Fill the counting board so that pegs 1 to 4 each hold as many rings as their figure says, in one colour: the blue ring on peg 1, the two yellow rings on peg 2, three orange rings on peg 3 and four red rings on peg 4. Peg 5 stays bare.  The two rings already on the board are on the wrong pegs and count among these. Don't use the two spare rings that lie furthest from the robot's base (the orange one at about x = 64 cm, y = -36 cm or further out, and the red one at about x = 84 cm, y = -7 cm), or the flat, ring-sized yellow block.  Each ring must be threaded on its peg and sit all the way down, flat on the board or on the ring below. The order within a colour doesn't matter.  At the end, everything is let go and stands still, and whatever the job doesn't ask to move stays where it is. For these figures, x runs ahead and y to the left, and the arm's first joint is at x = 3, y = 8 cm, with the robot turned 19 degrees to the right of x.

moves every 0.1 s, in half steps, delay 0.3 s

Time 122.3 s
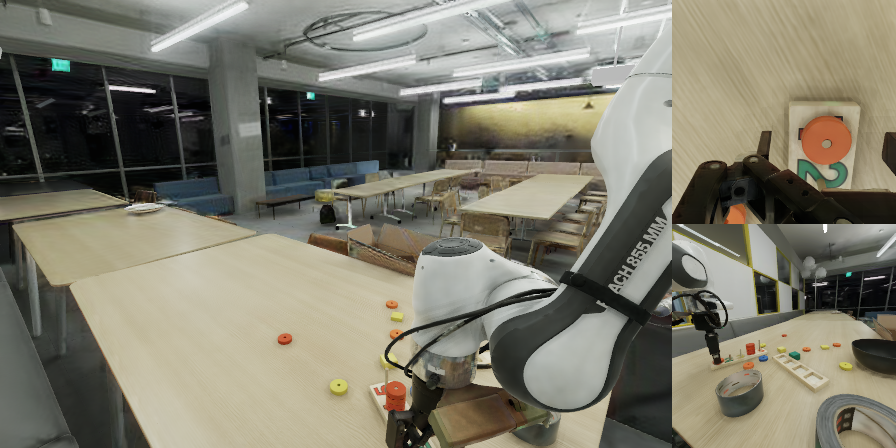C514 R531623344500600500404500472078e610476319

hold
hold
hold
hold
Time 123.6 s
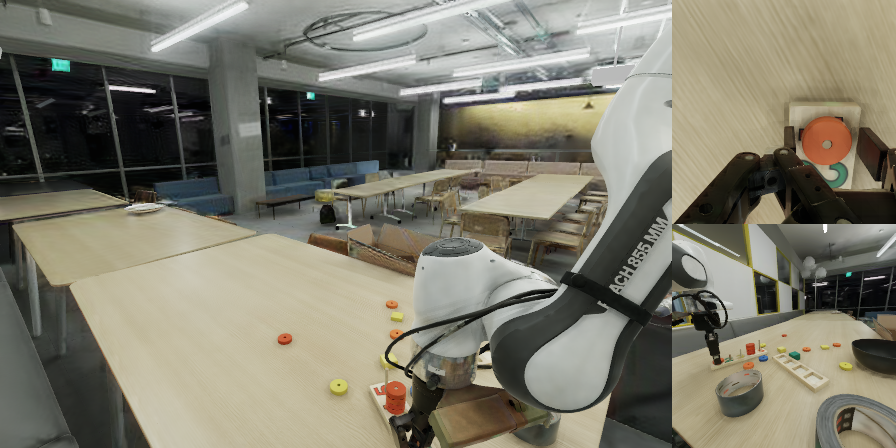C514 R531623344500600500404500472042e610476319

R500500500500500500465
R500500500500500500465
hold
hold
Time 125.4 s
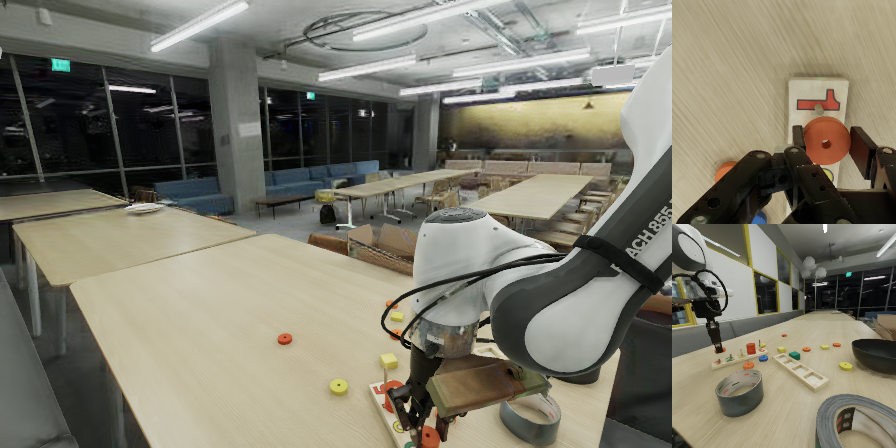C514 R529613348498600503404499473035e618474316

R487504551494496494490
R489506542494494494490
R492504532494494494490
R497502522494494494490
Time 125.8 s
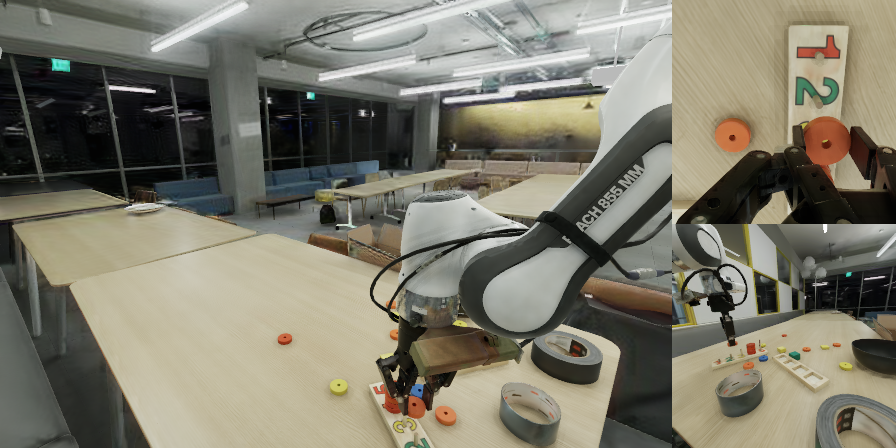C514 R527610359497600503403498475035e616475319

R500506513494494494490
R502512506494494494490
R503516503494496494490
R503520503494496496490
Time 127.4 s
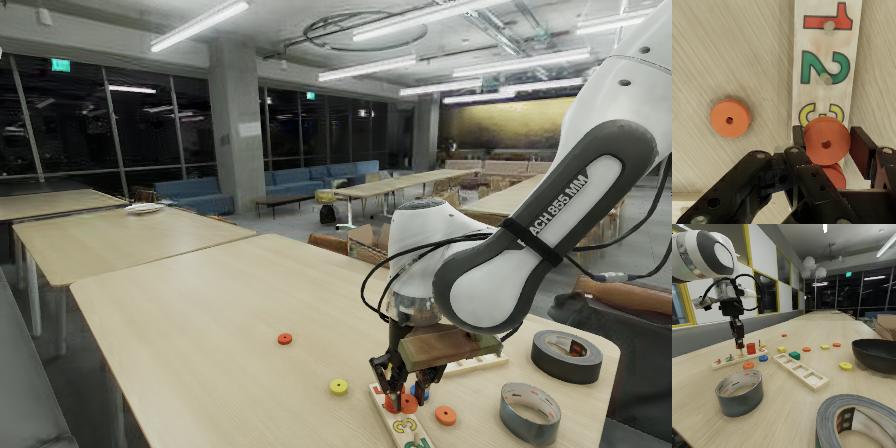C514 R526614364500600501404500473035e610477323

hold
hold
hold
hold
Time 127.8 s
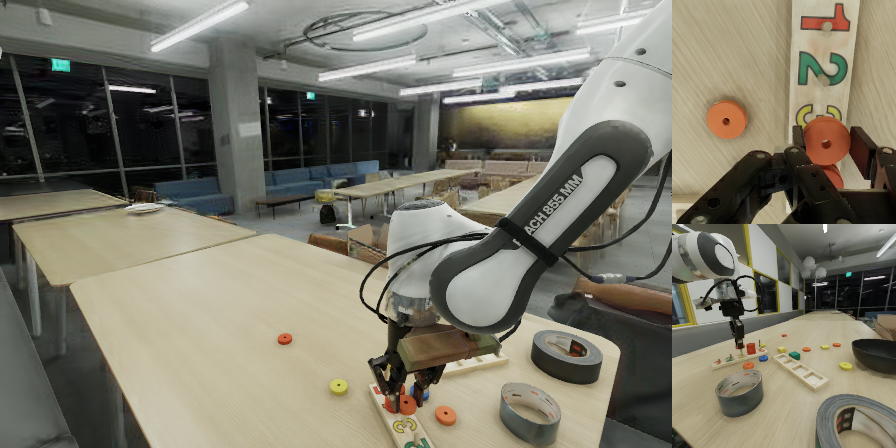C514 R525614364499600500404499472035e610477323

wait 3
R503504501
R501508502
R501508502
R501508502
R501506502
R499506503
R499504503
R499504503
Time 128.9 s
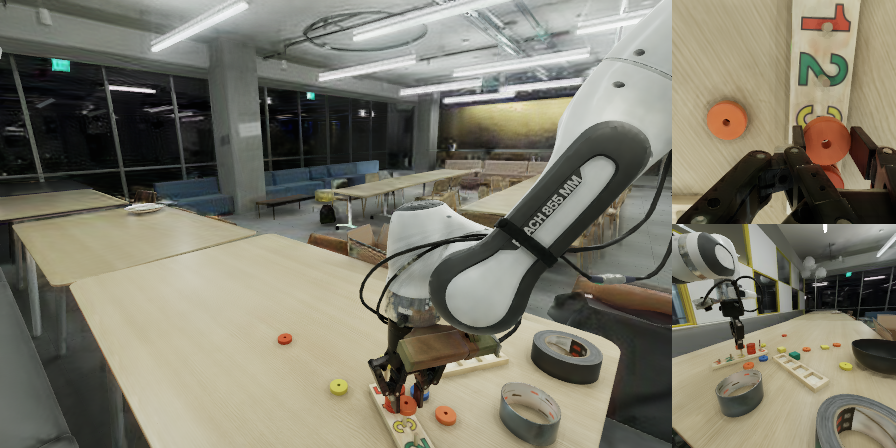C514 R525615364500600500404500473035e609477323

R497502503
R497500503
hold
hold
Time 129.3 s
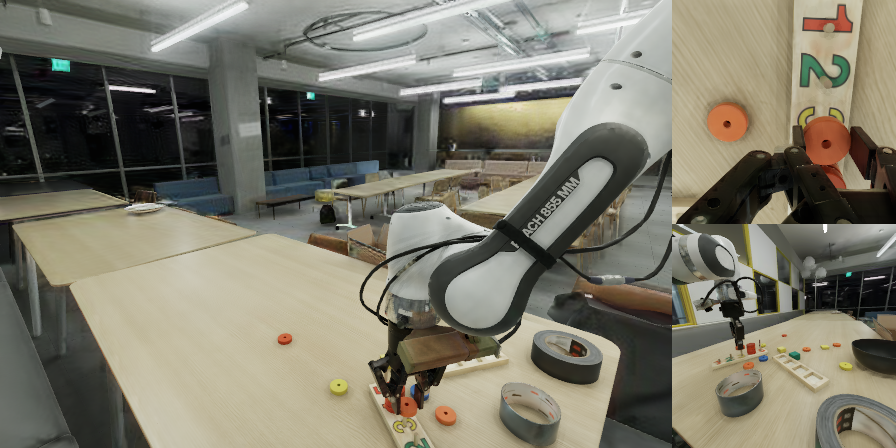C514 R526615364500600499404500473035e609477324

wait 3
R499502503
R497504503
R497506503
R497508503
R499510503
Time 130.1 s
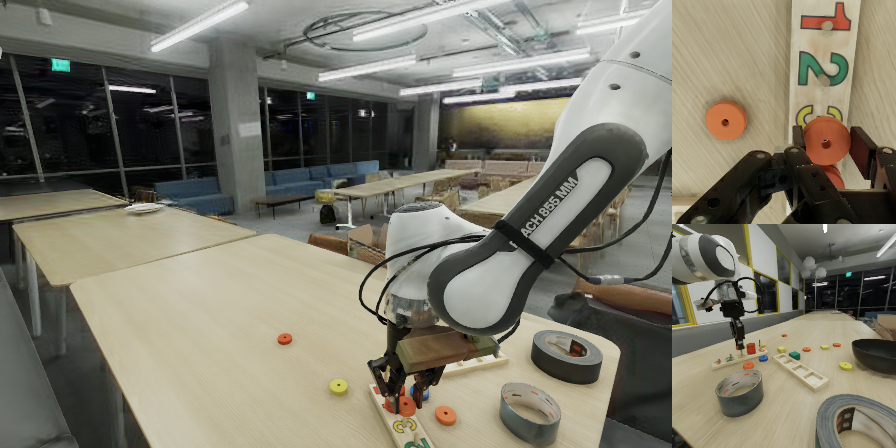C514 R525615364500600499404500473035e609477324

R499510503
R500514500
R502516499
R502514499
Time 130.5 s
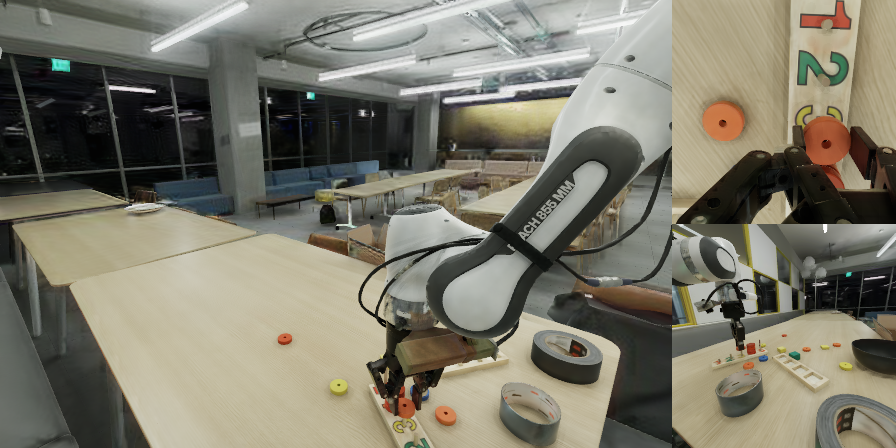C514 R525616364500600499404499473035e608477324

R504516499
R504516499
R504516499
R504518499
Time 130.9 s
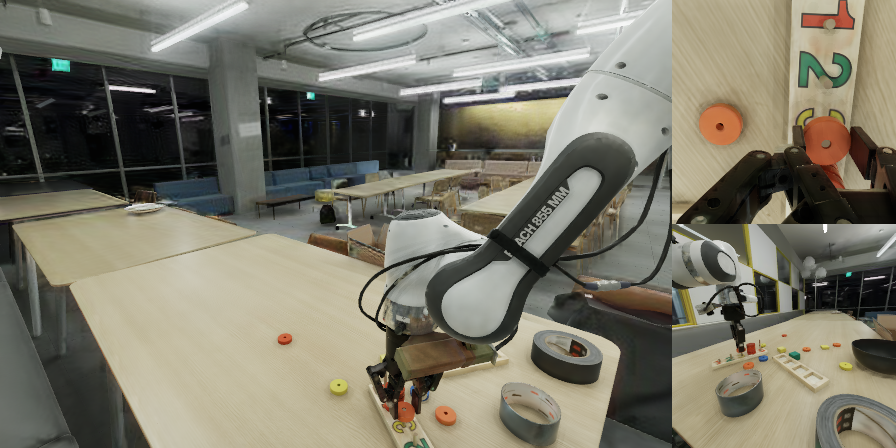C514 R525618364500600499404499473035e606478325

R506520500
R506518500
R506520500
R506520500
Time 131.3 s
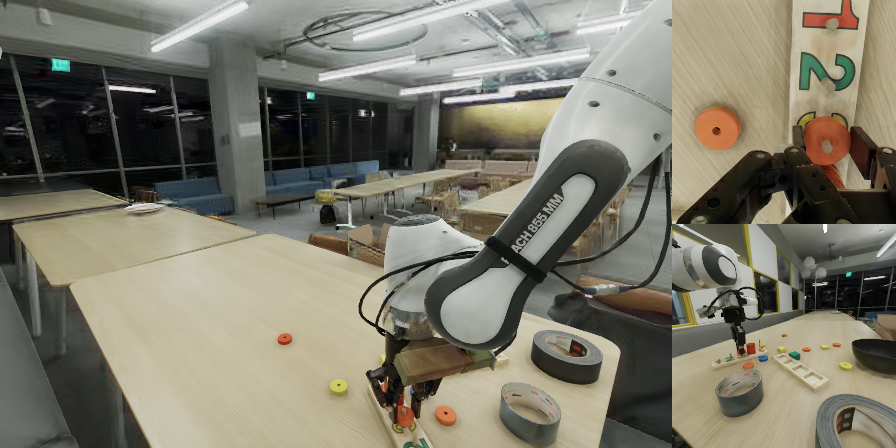C514 R524621364500600499404499473035e605479326

R506518500
R506520500
R500500500
hold
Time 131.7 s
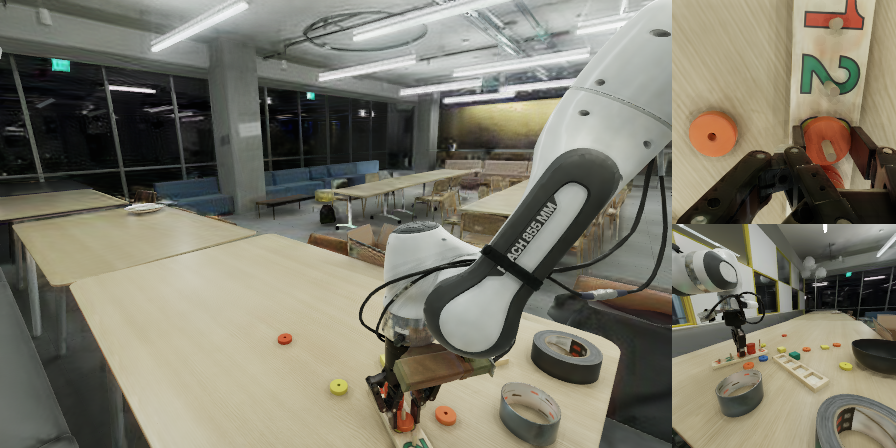C514 R524623364500600499404499473035e603479327

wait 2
R500500500500500500517
R500500500500500500517
R500500500500500500517
R500500500500500500510
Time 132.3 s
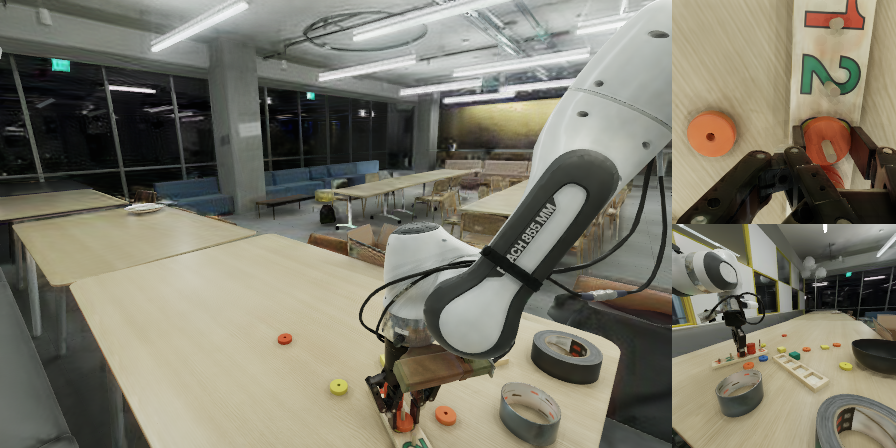C514 R524623364499600499404499473035e603479327

hold
hold
hold
hold
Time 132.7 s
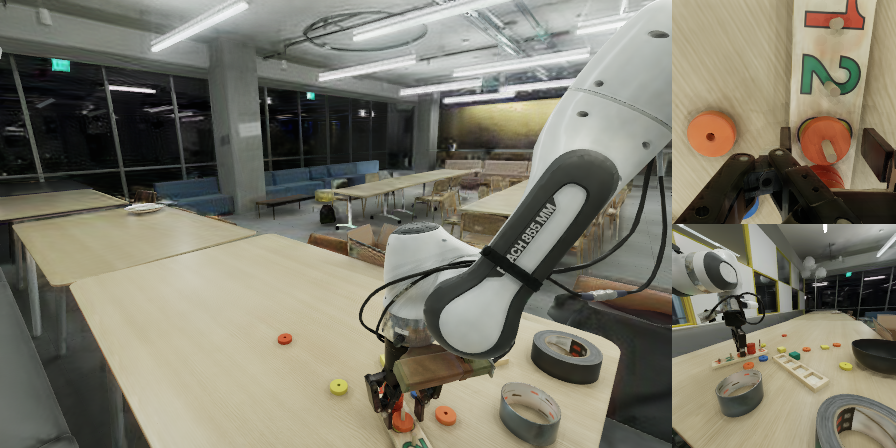C514 R524623364499600499404499473052e603479327

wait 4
R500470500
R500440500
R528416508
R561398511
R592424516499502496526
R611456516499502496526
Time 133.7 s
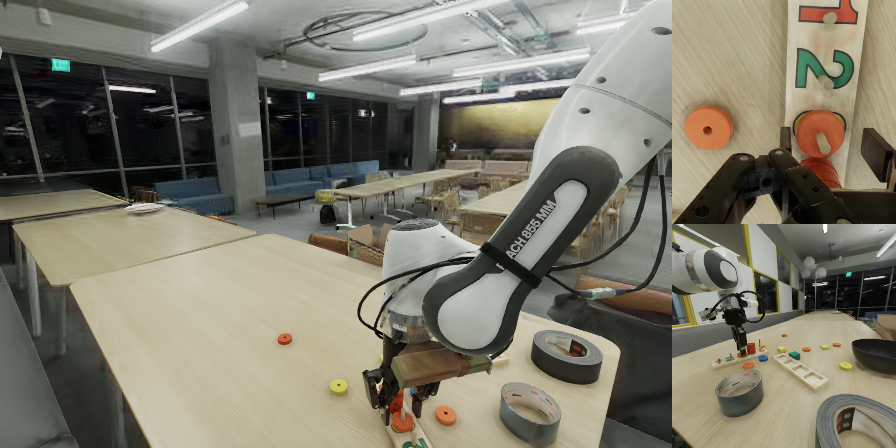C514 R523621365498600500404498473052e605479326

R613488509499500496523
R600522503499498496514
R582540498499498498505
R563548500
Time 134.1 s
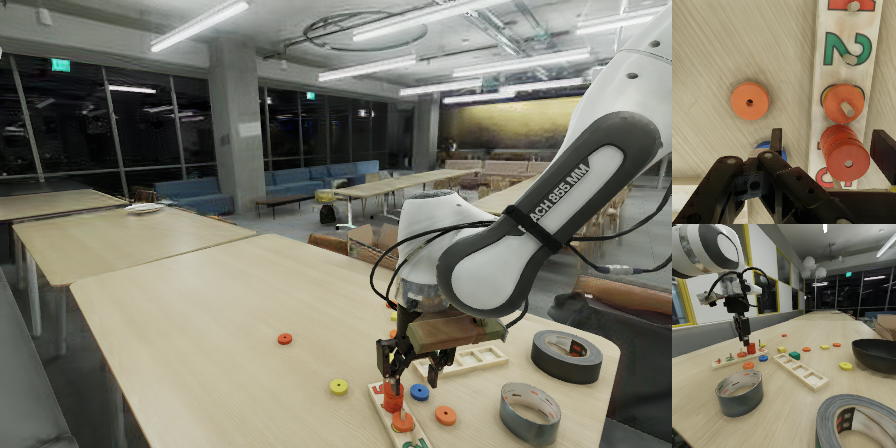C514 R531611370499600500403499475068e614476322

R549546501
R534542501
R522538501
R513532500
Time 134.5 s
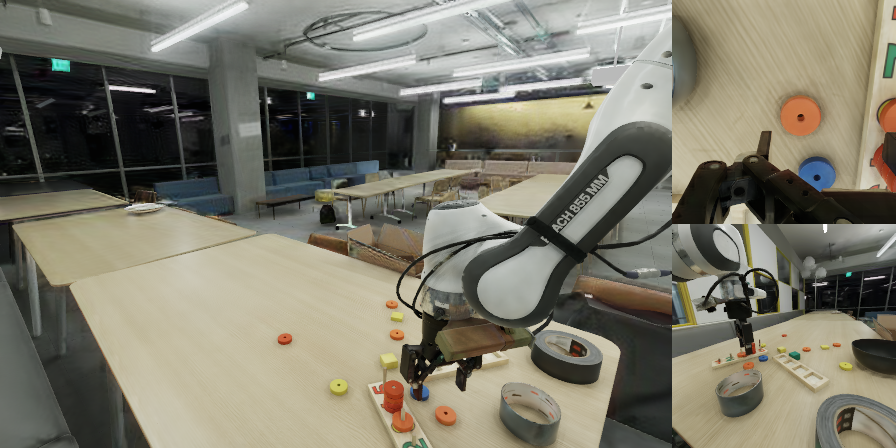C514 R542617370500600500403500475078e617475322

R509528501
R509526501
R509524501
R509524501
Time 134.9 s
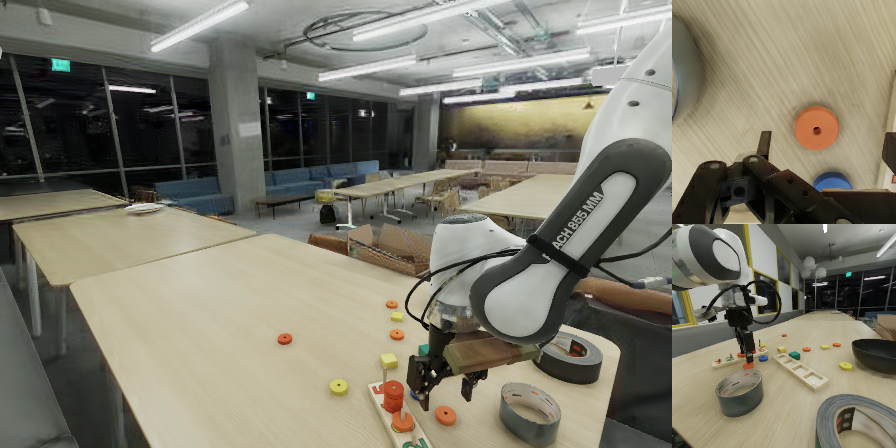C514 R544621370500600500403500475078e615476323

R509522501
R511516501
R511510501
R509504503
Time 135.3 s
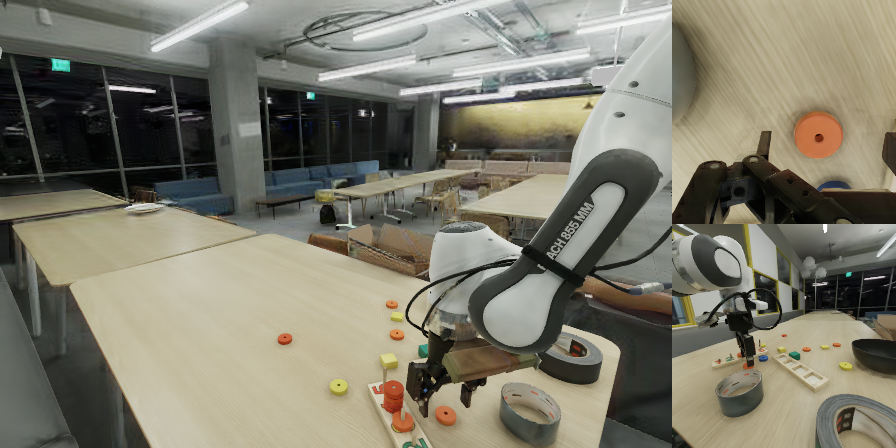C514 R544625370500600500403500475078e612476325

R509502503
R509500503
R509500501
R508500499
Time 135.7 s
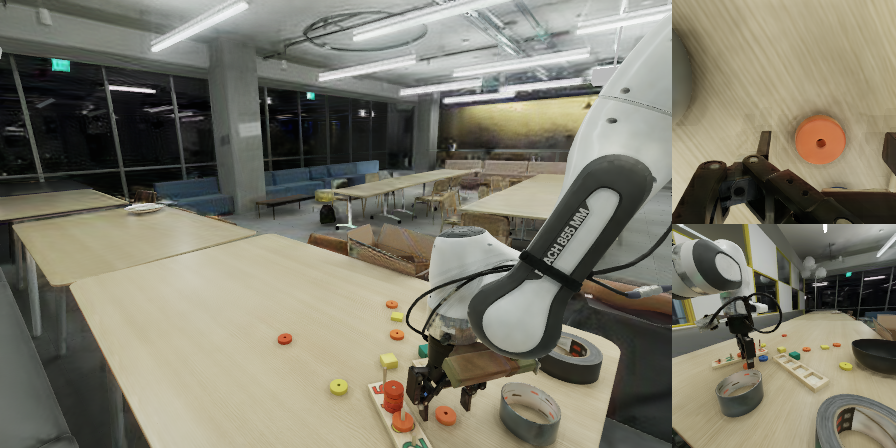C514 R544627370500600500403500475078e611477326

R506500498
hold
hold
R500496500
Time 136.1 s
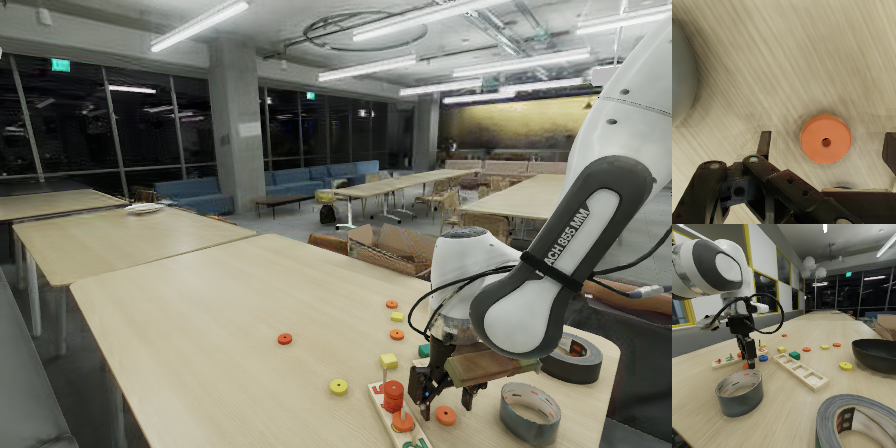C514 R545627371500600500403500474078e611477326

R500496500
R500496500
R500496500
hold
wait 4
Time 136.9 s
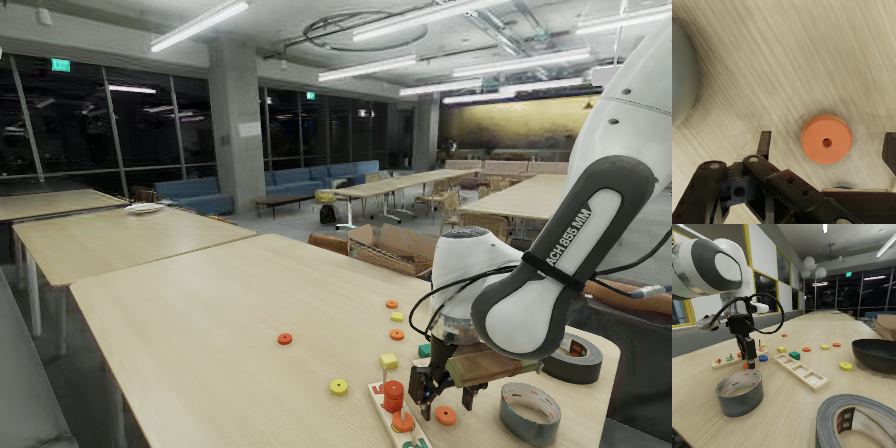C514 R545627371500600500403500474078e611477326

hold
R500500500499500498460
R500500500499500498460
R500500500499500498460
R500500500499502498460
R500500500499502498460
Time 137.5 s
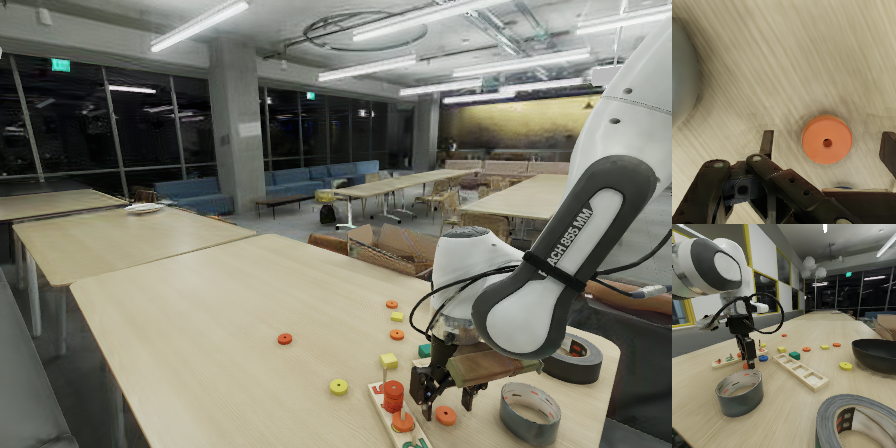C514 R545627371500600500403500474070e611477326

R500500500499502498460
R500500500499502498462
R499500498499502498465
R499500498499502498465
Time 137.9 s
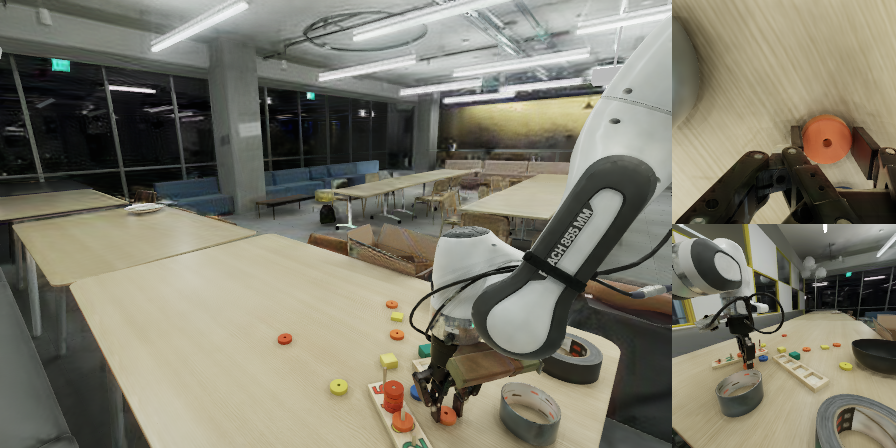C514 R545627371500600500404500474038e611477326

R499500498499502498465
hold
hold
hold
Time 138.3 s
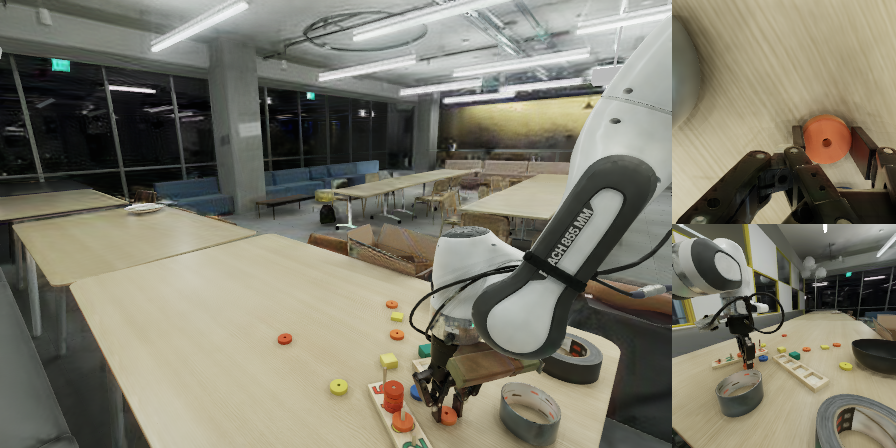C514 R545627371500600500404500474036e611477326

hold
R498482501
R498464501
R475442494
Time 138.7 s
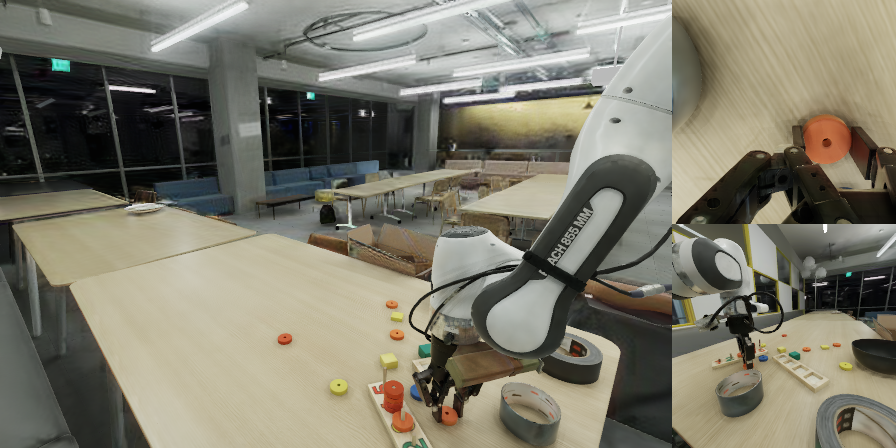C514 R546627370501600500403501474036e611477326

R451424487
R429424477
R418434470
R429456471
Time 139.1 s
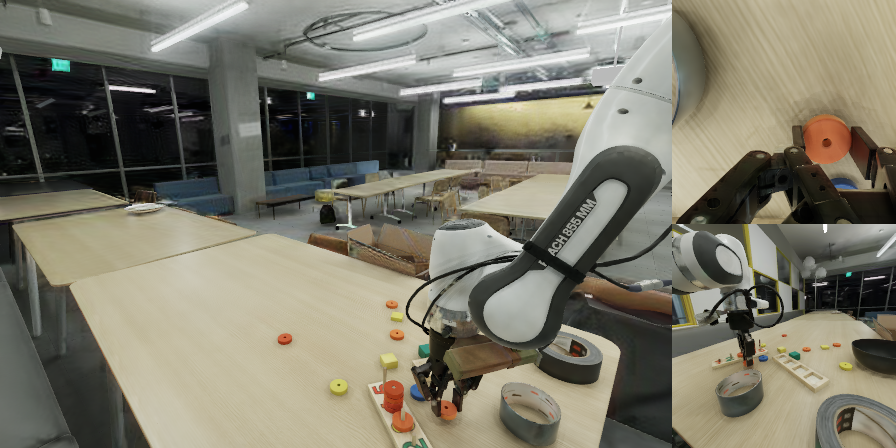C514 R545624371501600500403501475036e613476325

R434474473
R442488477
R445496480
R448502482
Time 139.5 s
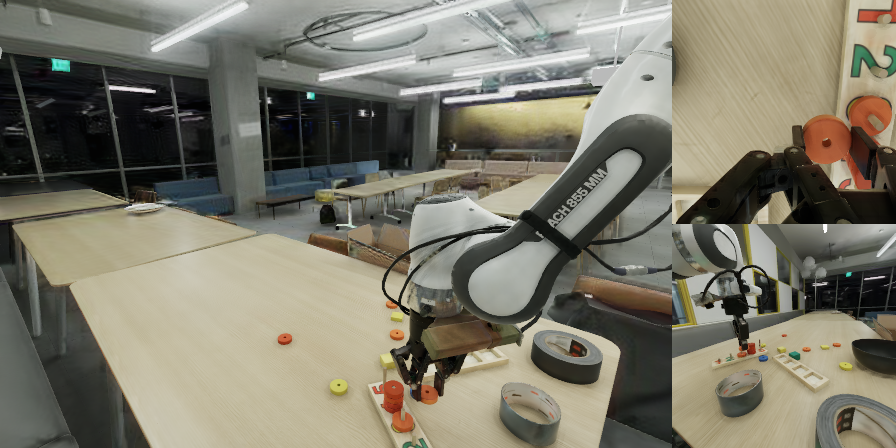C514 R534612368501600501403501474036e616475321

R453506484
R464508487
R473514490
R482522491
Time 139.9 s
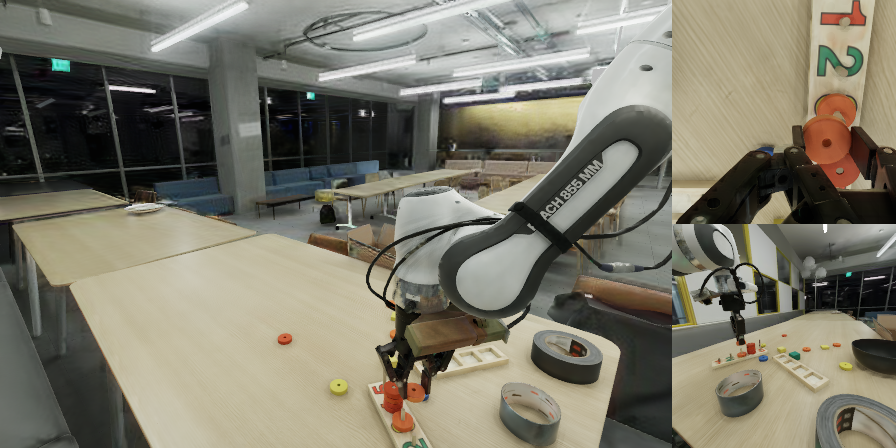C514 R528610366500600501403501475036e614475321

R485526492
R487530492
R485530492
R482524496
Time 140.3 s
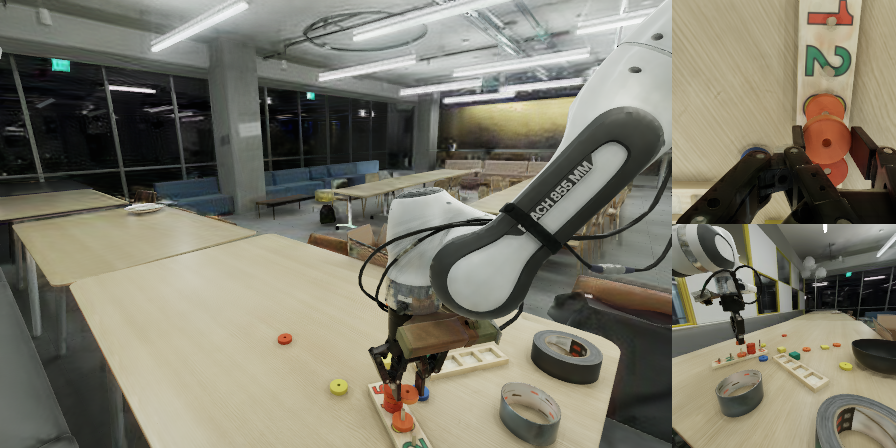C514 R526610365501600501403501475036e612476322

R480518496
R478514497500498506490
R478512497500498506490
R480512496500498506490
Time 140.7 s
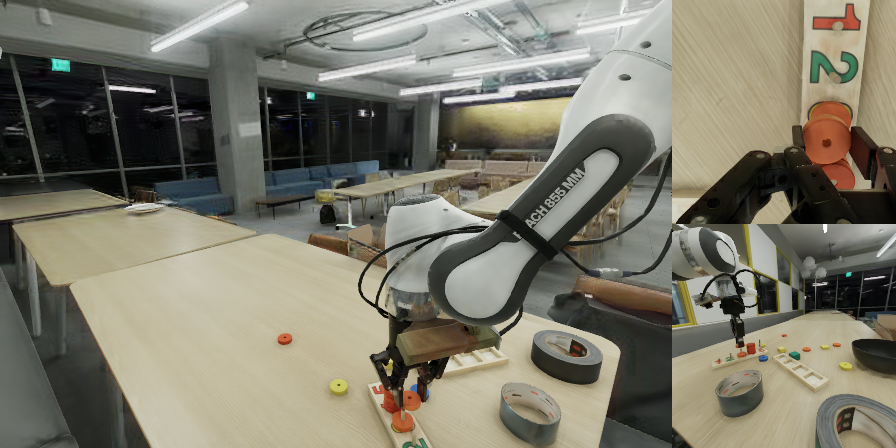C514 R527613365503600500403503475036e611476323

R480512496500498506490
R484512495
R488508496
R492504496
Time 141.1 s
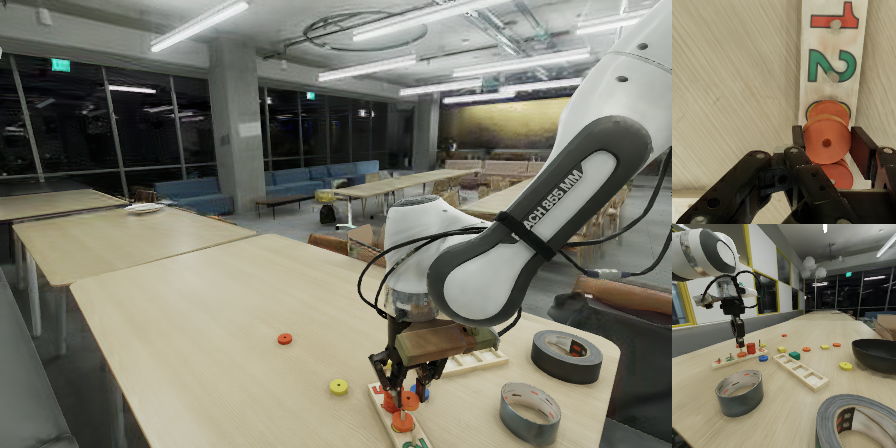C514 R526613365502600500403502475036e610477323

R495500497
hold
hold
hold
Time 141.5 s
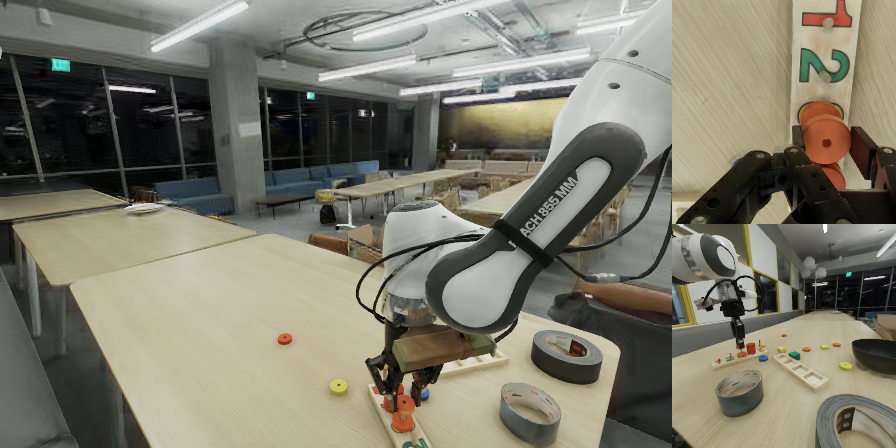C514 R524615365501600500403501474036e608477324

hold
hold
R503504501
R503508501
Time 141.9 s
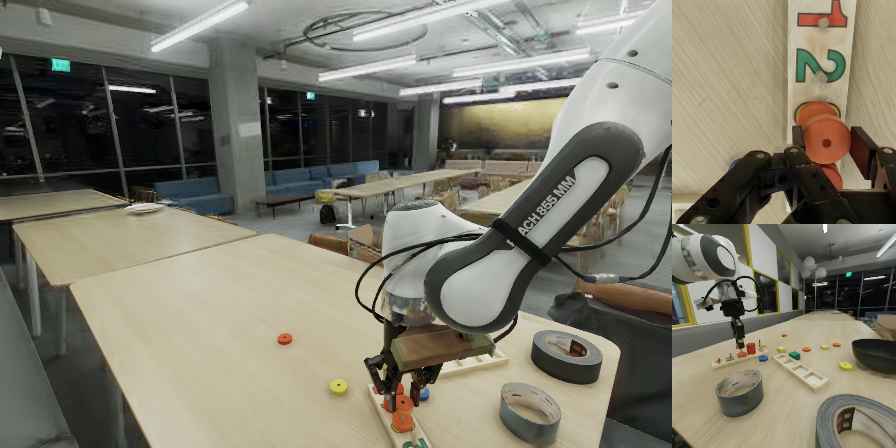C514 R524615365500600500403500475036e608477324

R503508501
R503508501
R503506501
R501504502
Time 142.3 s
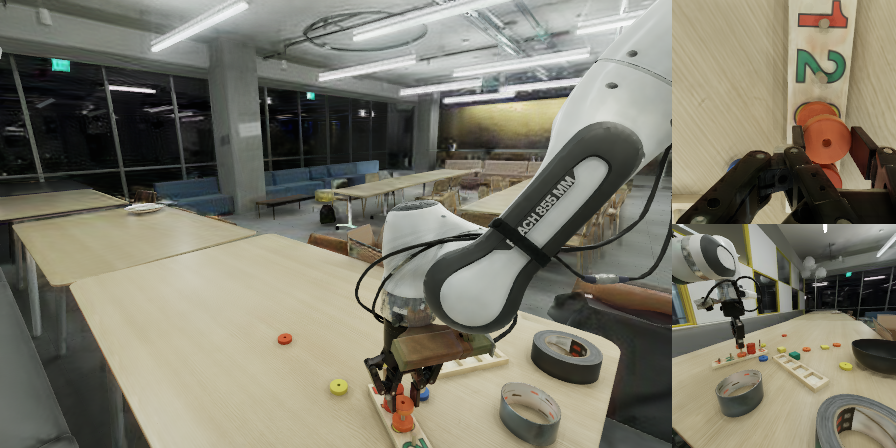C514 R524615364500600500403500474036e608477324

R503504501
hold
hold
hold
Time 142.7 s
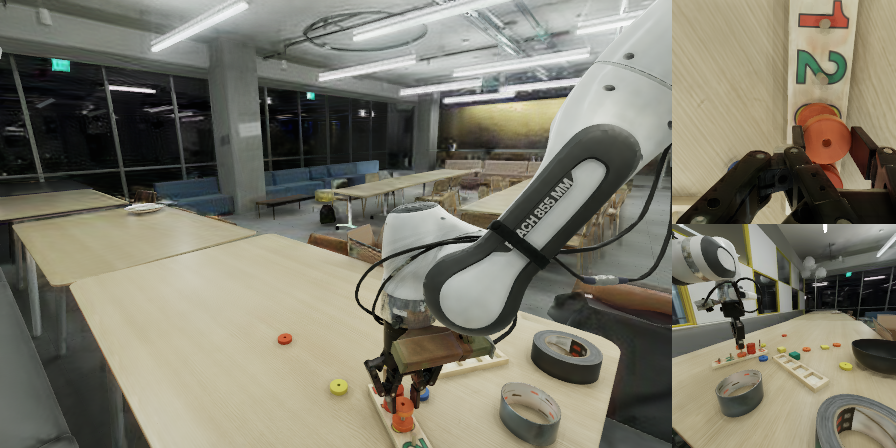C514 R524615364500600500403500474036e608477324

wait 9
R501500502
R501502504
R501504502
R501506502
R501508502
R501510502
R503516501
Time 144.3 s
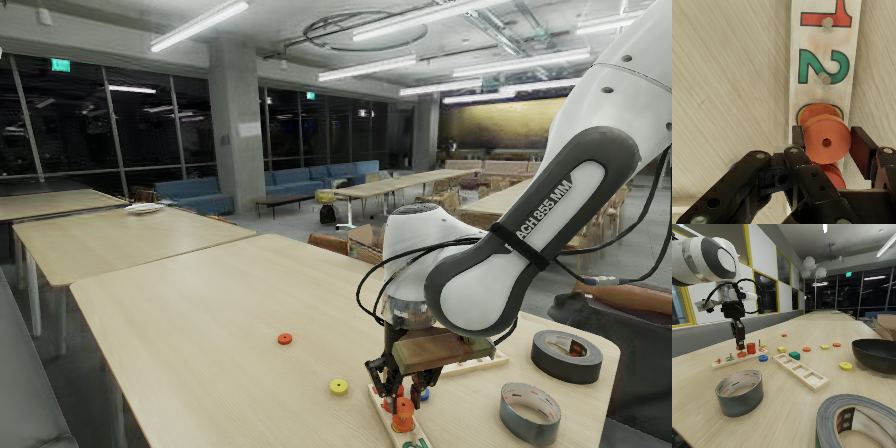C514 R524616365500600500403500474036e608477324

R504520499
R502518499
R504520501
R503520501
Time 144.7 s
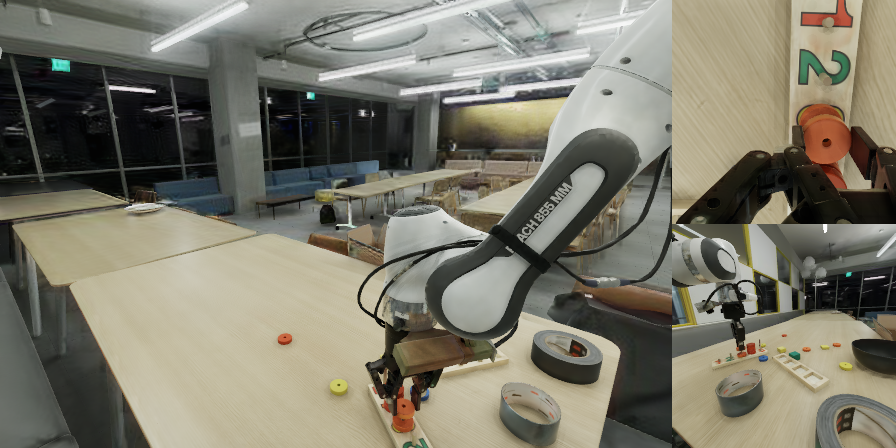C514 R524617365500600500403500474036e607478325

R504520501
R503522501
R503524501
R501522502
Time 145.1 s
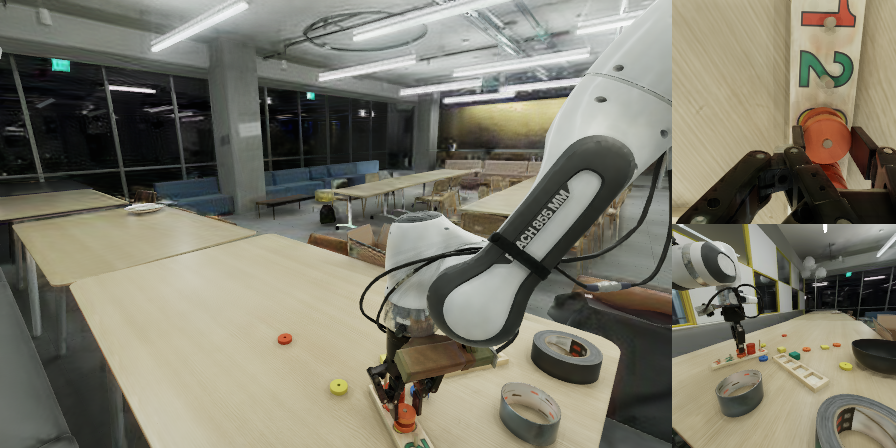C514 R525619364500600500403500474036e606478325

R501524502
R501530502
R501534502
R500500500500500500490
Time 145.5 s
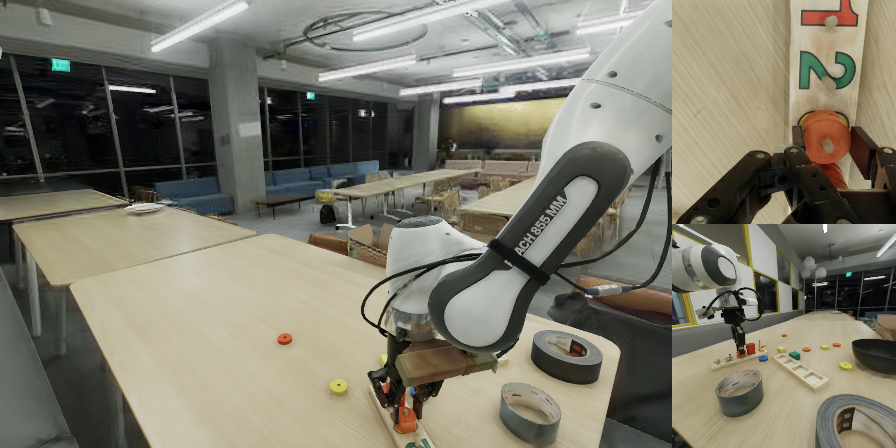C514 R525621364499600500403499474036e605478326

hold
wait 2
R500500500500500500517
R500500500500500500517
R500500500500500500517
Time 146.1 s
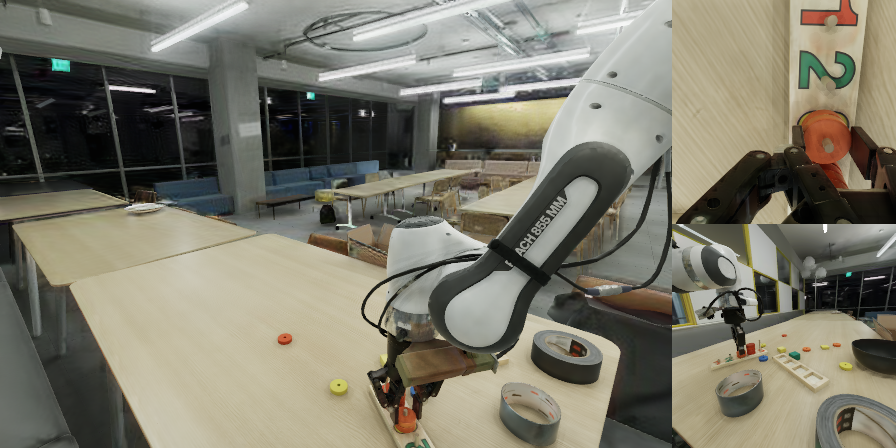C514 R525621364499600500403499474036e605478326

R500500500500500500510
hold
hold
hold
